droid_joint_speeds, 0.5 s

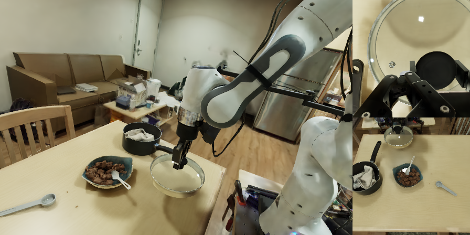R joints 6 -9 -7 -158 -1 149 3, 387 -5 168, -1 1 -100, 5 100 1, 56. Camera 287 525 572, 25 -88 -40, -92 -35 20

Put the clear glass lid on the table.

[0.01, 0.35, 0.02, 0.03, 0.14, 0.31, -0.11, 0.83]
